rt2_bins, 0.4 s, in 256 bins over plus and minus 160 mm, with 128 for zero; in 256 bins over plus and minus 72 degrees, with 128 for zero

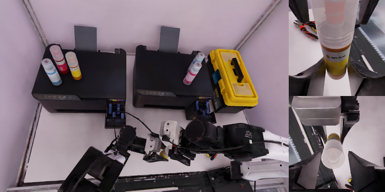R 128 -7 223, 24 50 -83, 91 -42 0, 55. L 127 -3 137, -39 -92 0, -92 39 1, 36. Camera 36 211 821, 46 -22 -86, -20 -97 15

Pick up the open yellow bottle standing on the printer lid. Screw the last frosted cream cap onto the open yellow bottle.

0 129 126 129 129 127 167 96 128 128 128 128 128 128 255
